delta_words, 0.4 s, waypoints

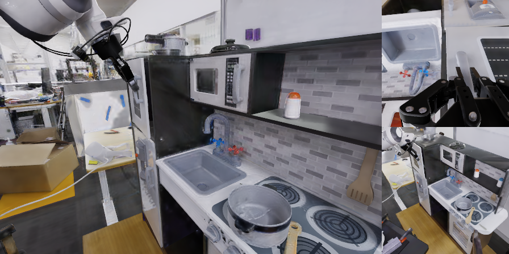R -193 57 647, 41 89 22, -46 -1 89, 18. Camera 323, -1 30 95, 100 2 0

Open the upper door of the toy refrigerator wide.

R left 73 down 1 near 16 tipnear 1 cw 17 tipleft 1 close 17
